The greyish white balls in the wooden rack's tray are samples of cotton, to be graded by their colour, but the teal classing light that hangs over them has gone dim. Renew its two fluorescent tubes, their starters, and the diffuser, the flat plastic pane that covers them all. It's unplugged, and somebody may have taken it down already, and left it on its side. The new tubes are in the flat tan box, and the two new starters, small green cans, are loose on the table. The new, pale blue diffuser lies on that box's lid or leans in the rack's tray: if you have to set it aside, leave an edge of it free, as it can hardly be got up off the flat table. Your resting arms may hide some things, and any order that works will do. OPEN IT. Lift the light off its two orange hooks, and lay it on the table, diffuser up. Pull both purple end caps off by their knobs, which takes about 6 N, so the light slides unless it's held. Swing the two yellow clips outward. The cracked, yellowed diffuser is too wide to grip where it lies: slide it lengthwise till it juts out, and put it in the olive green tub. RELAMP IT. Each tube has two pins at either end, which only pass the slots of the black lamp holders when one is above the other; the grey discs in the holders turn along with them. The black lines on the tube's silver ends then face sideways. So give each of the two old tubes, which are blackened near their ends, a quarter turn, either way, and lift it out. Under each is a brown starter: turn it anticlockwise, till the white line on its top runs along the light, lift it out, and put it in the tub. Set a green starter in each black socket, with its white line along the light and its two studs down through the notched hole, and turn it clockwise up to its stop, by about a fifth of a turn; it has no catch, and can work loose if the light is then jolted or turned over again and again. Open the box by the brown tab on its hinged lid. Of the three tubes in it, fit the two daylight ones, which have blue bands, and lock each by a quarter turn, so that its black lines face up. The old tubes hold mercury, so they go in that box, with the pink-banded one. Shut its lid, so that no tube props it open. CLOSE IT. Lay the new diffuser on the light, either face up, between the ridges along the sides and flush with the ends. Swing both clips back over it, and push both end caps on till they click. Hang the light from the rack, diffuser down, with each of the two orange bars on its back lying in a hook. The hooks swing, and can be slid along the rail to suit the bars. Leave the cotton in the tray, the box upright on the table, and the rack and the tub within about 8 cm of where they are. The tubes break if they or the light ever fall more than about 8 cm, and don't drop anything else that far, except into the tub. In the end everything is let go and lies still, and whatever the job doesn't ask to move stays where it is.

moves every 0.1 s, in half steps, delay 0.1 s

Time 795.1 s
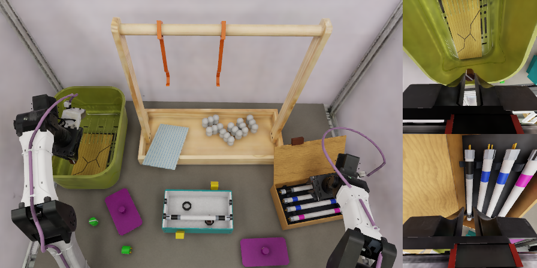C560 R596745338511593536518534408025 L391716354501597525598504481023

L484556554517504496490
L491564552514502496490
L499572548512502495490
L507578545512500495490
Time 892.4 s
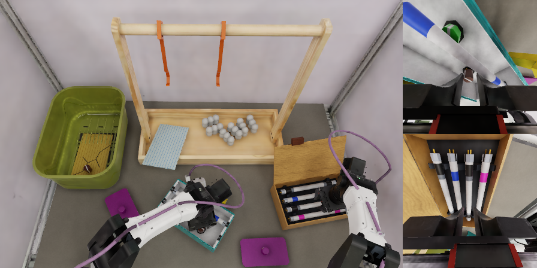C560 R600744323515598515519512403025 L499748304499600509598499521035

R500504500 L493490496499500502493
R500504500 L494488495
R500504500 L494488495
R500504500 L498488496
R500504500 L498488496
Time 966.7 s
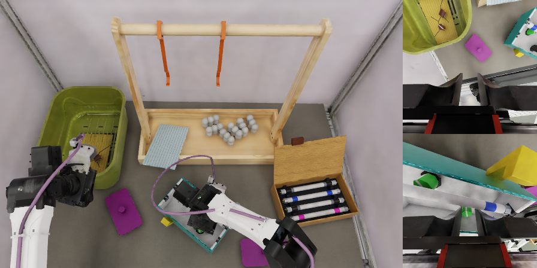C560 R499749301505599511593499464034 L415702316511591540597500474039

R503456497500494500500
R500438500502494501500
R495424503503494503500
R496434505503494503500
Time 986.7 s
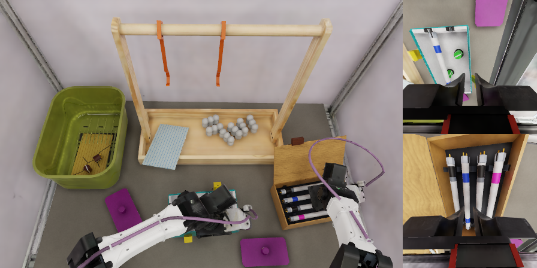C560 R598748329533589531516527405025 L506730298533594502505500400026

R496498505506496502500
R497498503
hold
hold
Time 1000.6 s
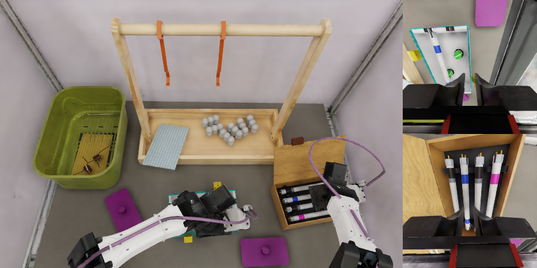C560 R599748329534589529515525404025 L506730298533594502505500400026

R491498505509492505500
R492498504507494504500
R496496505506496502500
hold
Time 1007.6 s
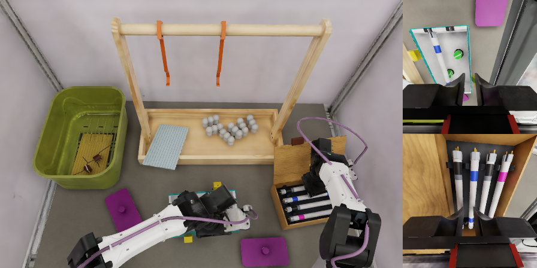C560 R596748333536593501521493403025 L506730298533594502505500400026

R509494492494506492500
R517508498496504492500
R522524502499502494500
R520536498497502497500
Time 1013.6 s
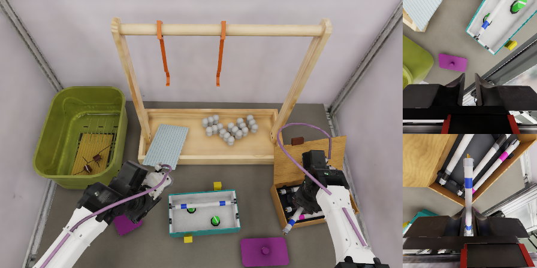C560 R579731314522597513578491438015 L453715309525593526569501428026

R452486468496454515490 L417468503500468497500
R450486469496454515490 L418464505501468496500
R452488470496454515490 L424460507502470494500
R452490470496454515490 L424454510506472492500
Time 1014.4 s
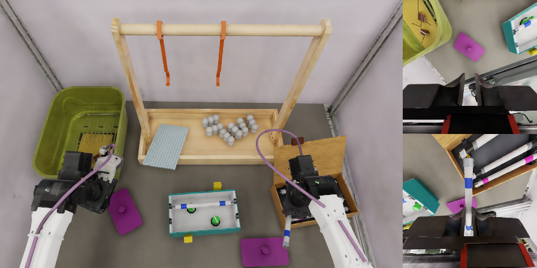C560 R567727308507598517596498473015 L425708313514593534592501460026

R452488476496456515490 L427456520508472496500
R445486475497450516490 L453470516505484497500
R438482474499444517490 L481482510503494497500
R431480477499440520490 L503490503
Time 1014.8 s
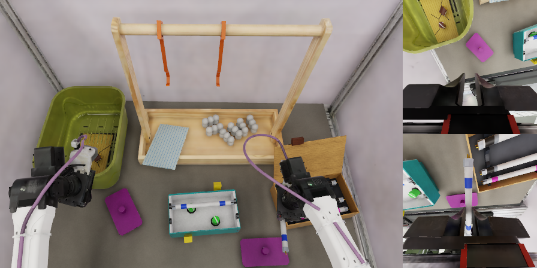C560 R560727304499599514600501496015 L414703316508592539597502476026

R429478480501438521490 L510490500501504496500
R430476484501440521490 L509488502504504495500
R429474488502440523490 L509488502504504495500
R425472493502438523490 L507490504503504497500
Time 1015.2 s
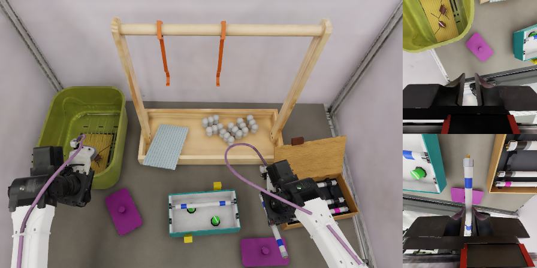C560 R552726301491599511598507520015 L414703316509592539597501475026

R425476493499438523490 L505492504
R423480493498438522490 L502496501
R423484493498438522490
R423484493498436522490
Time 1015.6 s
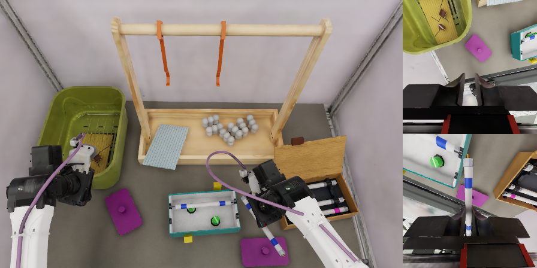C560 R541724300481598506586513549015 L415702316511591540597500474026

R423482493496436523490
R423482496496436523490
R422484497496436523490
R422486497496436523490
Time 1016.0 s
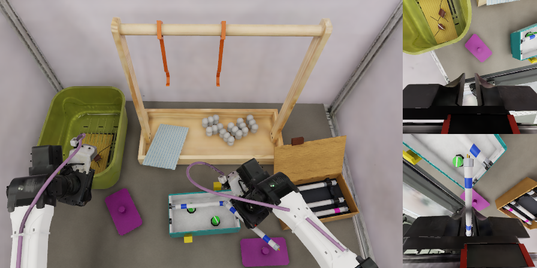C560 R532723299475597498568519571015 L415702316511591540597500474026

R420488499495436525490
R420488499494436523490
R419490500494436523490
R418492502494436523490
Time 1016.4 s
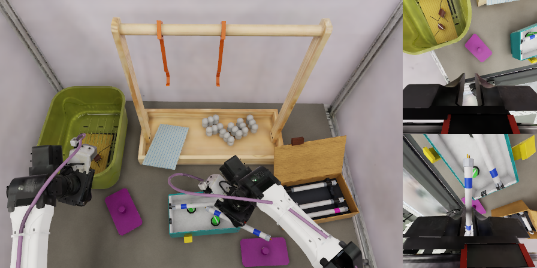C560 R523724300472596490547523585015 L415702316511591540597500474026

R419494503491436524490
R418496508491436524490
R417496512491438524490
R421504510494446523490
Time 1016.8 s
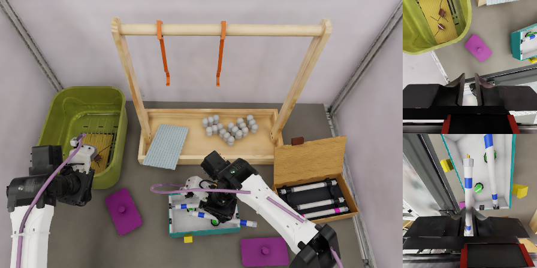C560 R512725304471594480520526594015 L415702316511591540597500474026

R431508508495454522490
R442510504493464520490
R455502501493474518490
R467506499493482515490
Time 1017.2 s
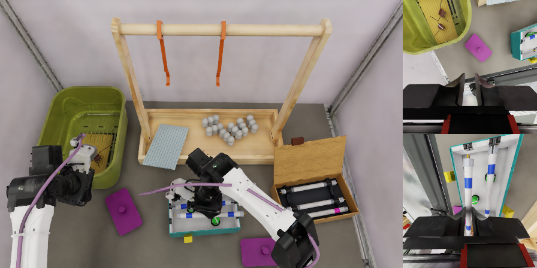C560 R504728307472592474500527596015 L415702316511591540597500474026

R478508492493488512490
R482510487493492512490
R482514487493494512490
R483520486491494511490
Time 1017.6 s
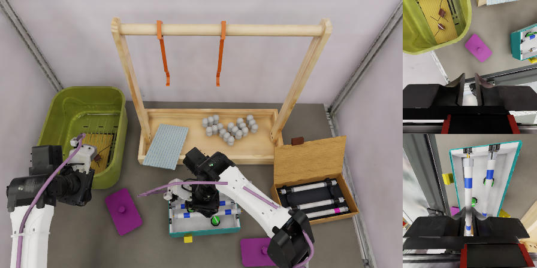C560 R502730308472592473496527596015 L415702316511591540597500474026

R483520486491494511490
R482518487493494512490
R482516487491494511490
R482512487491494511490
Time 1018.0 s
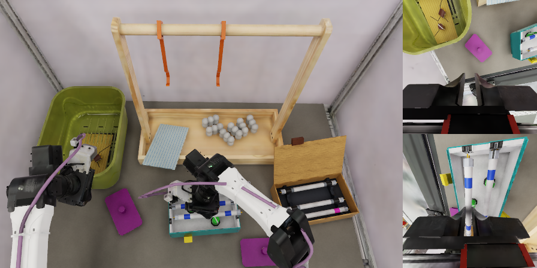C560 R503733308473592473496527596015 L415702316511591540597500474026

R482506487493494512490
R482506487493496512490
R485504487491496511490
R485502487491496511490
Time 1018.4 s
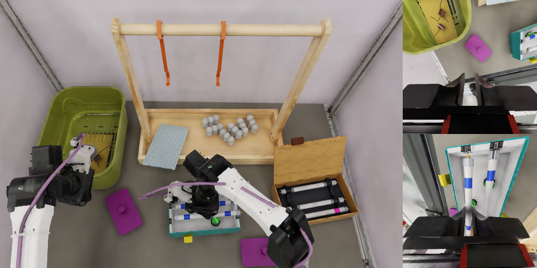C560 R502734308472592473496527596015 L415702316511591540597500474026

R485500487491496511490
R486500488492496509490
R489502491494496508490
R492504494496498505490
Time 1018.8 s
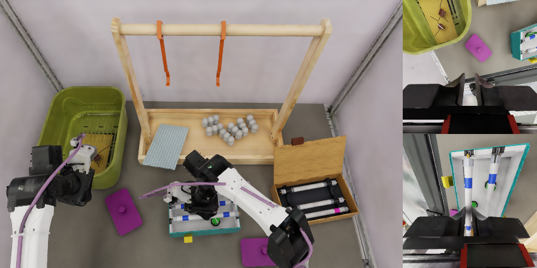C560 R501733307469590470493529595015 L415702316511591540597500474026

R498504496
hold
hold
hold
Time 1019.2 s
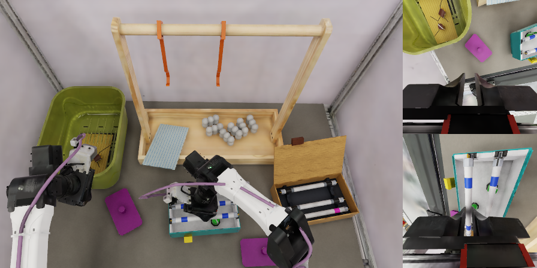C560 R500734306468589469493531595015 L415702316511591540597500474026

hold
R502500501
R500502503
R500504503
R500506503500500497490
R500506503
R502504501
R500504503
R500504503500500497490
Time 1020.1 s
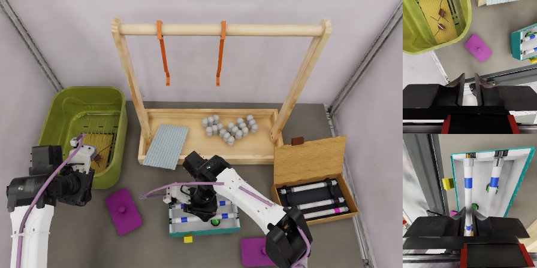C560 R500735306469589468493531595015 L415702316511591540597500474026

R500506503
R500510503498500496490
R500510503
R500508503498500496490
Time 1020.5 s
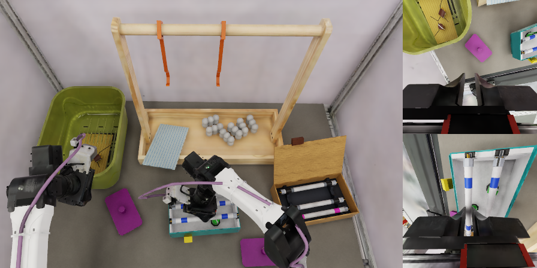C560 R500737306469589467493532594015 L415702316511591540597500474026

R500506503
R502502501
R500498503
R500492503
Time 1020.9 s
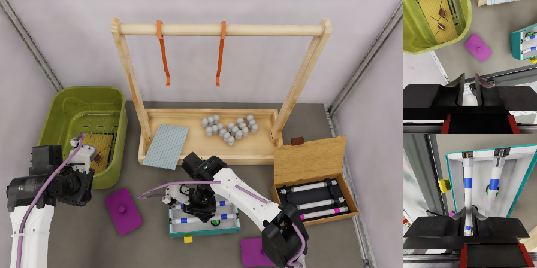C560 R500738306470589466493533594015 L415702316511591540597500474026

R502492501
R502492501
R502492501
R502492501
R500494503
hold
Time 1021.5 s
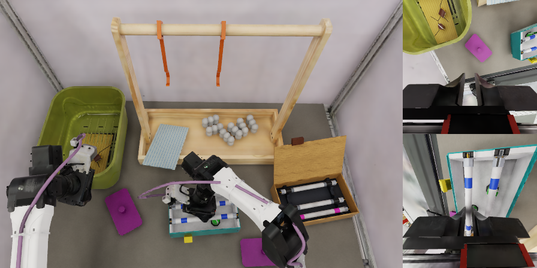C560 R500738306470589466493534594015 L415702316511591540597500474026

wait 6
R499504504503500503490
R495504506505500507490
R494506508505502509490
R495508506505502509490
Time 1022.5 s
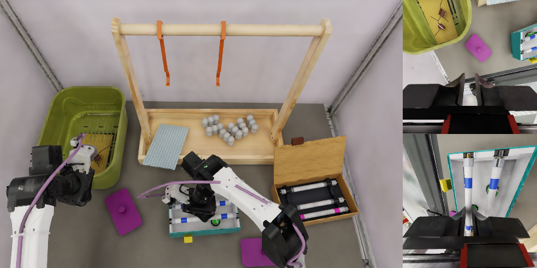C560 R500737306471589466493533594015 L415702316511591540597500474026

R495508506505502512490
R495504506507502516490
R499502504507502516490
R500500503507502516490
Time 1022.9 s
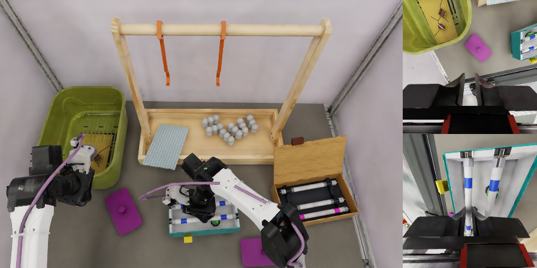C560 R499740306469589467493532594016 L415702316511591540597500474026

R499498502505502512490
R500502500504502511490
R501506498501500508490
R504510498501502508490
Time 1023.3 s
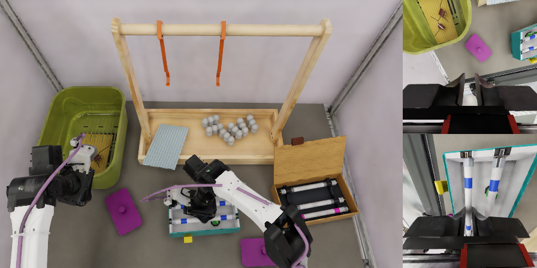C560 R499741306467589469492531595016 L415702316511591540597500474026

R504508498501502506490
R506506499
R504502501
R506504499
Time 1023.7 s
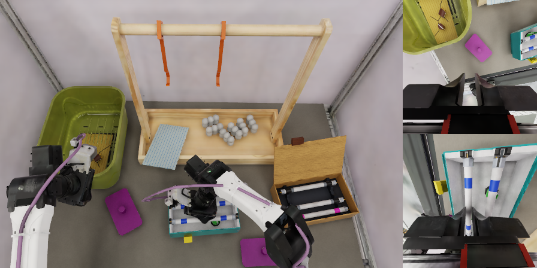C560 R499742306466589469491530595015 L415702316511591540597500474026

R504502501
R504502501
R506504499
R503502497
R503502497
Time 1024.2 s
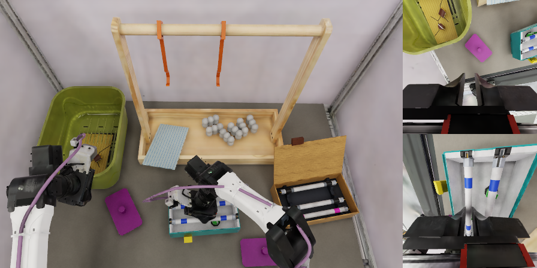C560 R499742306465589470491529595015 L415702316511591540597500474026

R503502497
R503502497
R503502497
R503502497
R503502497
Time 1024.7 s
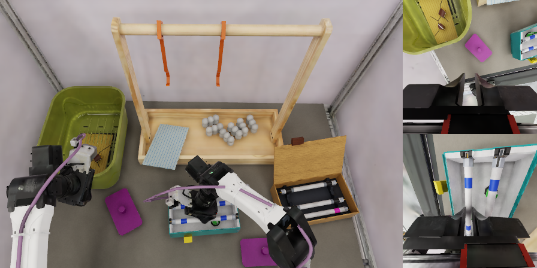C560 R499742306464588470491529595015 L415702316511591540597500474026

R503502497
R497504510516500500490
R491504521533502504490
R488502527549502504490
R488500534560504503490
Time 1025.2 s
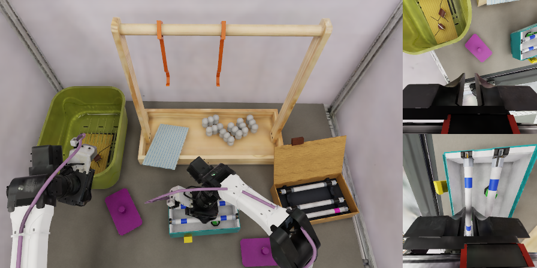C560 R499742306460589477491522597016 L415702316511591540597500474026

R486498535567504501490
R488496537570506501490
R486492538571508502490
R485490537573508503490
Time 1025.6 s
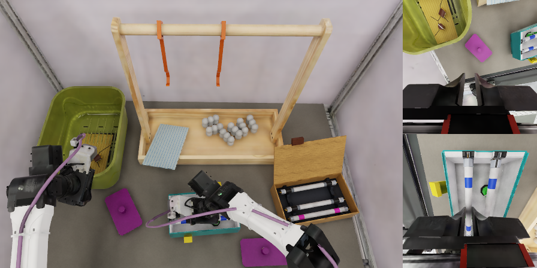C560 R499742307459591497491499600016 L415702316511591540597500474026

R493496518570504501490
R500502500565502500490
R500502500548502498490
R500500503529502496490
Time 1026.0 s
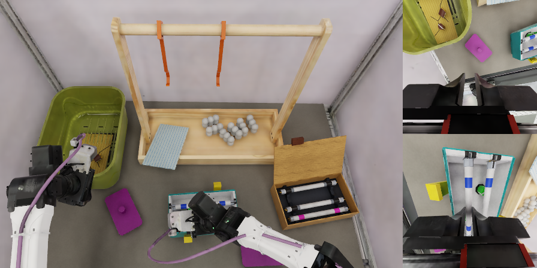C560 R499742307457586525491468594016 L415702316511591540597500474026

R499500504512504495490
R500502503505502494490
R499502502505502494514
R499502502505502494512
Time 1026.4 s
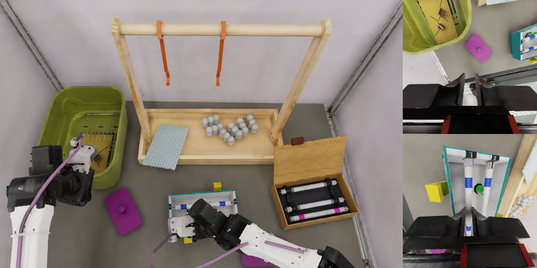C560 R499742307457585531492462592016 L415702316511591540597500474026

R500502503504502495511
R496496505
R496494505
R495494503
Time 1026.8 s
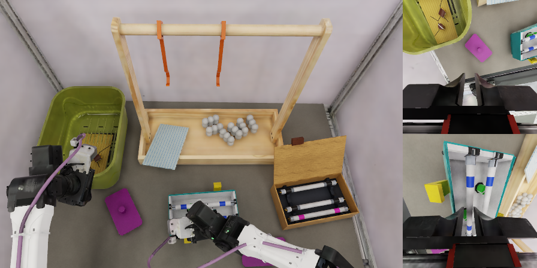C560 R500743306460586532491461592027 L415702316511591539597500474026

R506486487497498500500
R517480473491496498500
R517480473491496498500
R517480470474496497500
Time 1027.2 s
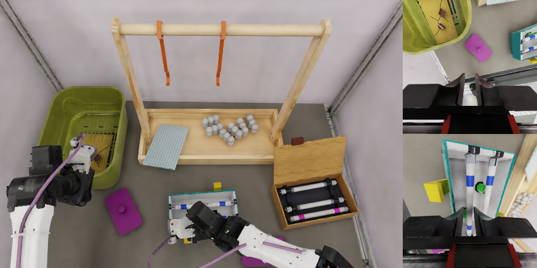C560 R501742306461586532491462592026 L415702316511591539597500474026

R511484471457496498500
R506482477443496500500
R503486481436496499500
R501486480435496500500
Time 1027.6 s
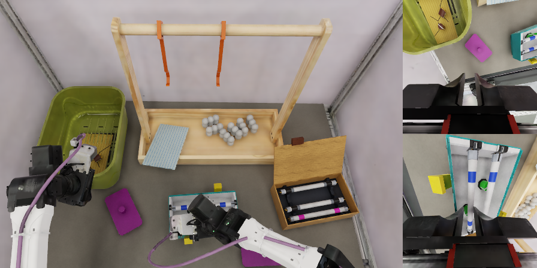C560 R503741305464592516490480597026 L415702316511591539597500474026

R497482479436494502500
R498478477439494504500
R497474479439494504500
R497474482442494504500
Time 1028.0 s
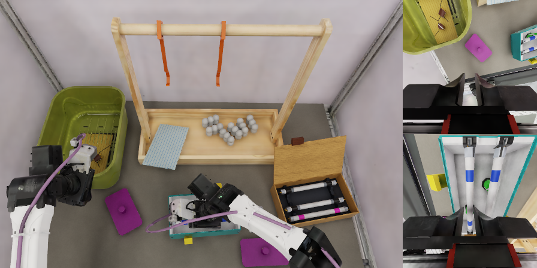C560 R503741305467594494493504600026 L415702316511591539597500474026

R496472483441494505500
R496476489448494506500
R495476491454494509500
R495476493461496509500
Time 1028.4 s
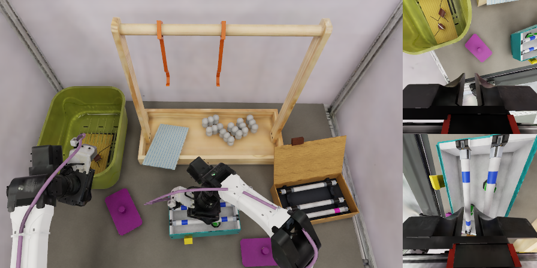C560 R503741307468590470495530595026 L415702316511591539597500474026

R492476494465496510500
R491476498468498510500
R489478501470498511500
R489480504474498512500
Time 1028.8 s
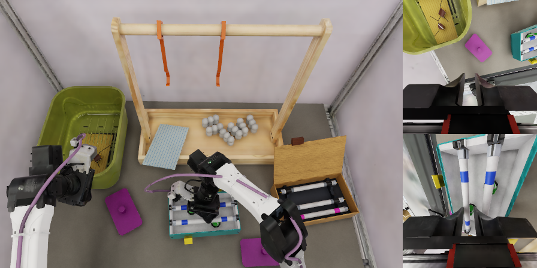C560 R503741307470585457496543590026 L415702316511591539597500474026

R490480502483498512500
R490480502491498514500
R490478502496498515500
R489478504497498516500
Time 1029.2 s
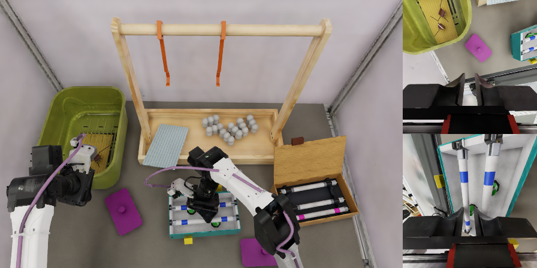C560 R503741307470583452496549587026 L415702316511591539597500474026

R489478504496498515500
R489480504497498513500
R493482502498498512500
R495490496496498507500
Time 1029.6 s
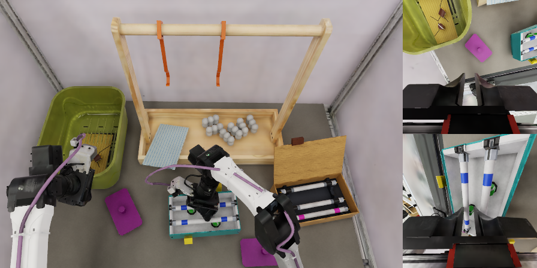C560 R501739309466581453493548587026 L415702316511591539597500474026

R499494492
R501496493
R501498496
hold
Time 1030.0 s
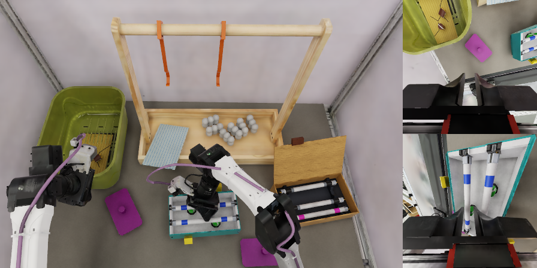C560 R501739308465580451491550586026 L415702316511591539597500474026

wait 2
R494508498
R488516493503500500500
R489520485
R492526478498500499500
R493518481
R491504490
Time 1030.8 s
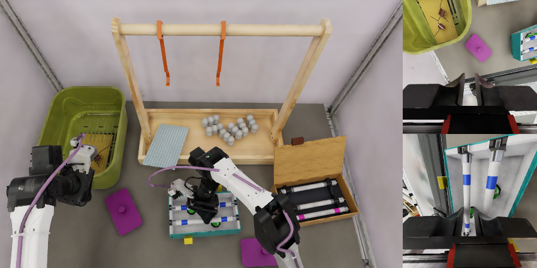C560 R501742306467579449491551585026 L415702316511591539597500474026

R490498497
R493496496
R494496495
R494496495
